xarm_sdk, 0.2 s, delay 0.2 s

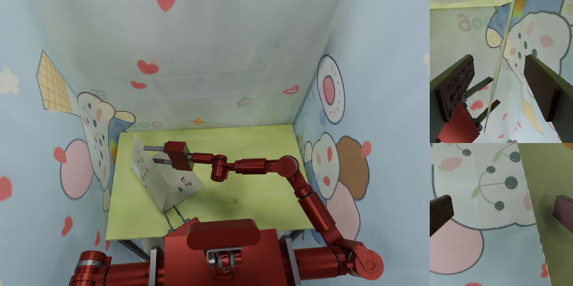R 481 257 282, 24 96 -14, -3 -14 -99, 94. L 293 202 114, 87 49 4, -49 86 11, 46. Camera -98 20 1218, 55 -3 -84, -7 -100 -1
right.set_servo_cartesian([480.6, 257.3, 281.8, -98.2, -0.3, -13.9])
right.set_gripper_position(850)
left.set_servo_cartesian([293.3, 202.4, 113.7, 70.5, 83.2, 100.2])
left.set_gripper_position(416)

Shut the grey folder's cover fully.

right.set_servo_cartesian([484.4, 240.5, 267.6, -99.2, -0.5, -14.2])
left.set_servo_cartesian([293.2, 202.3, 113.8, 70.8, 83.4, 100.4])
left.set_gripper_position(419)
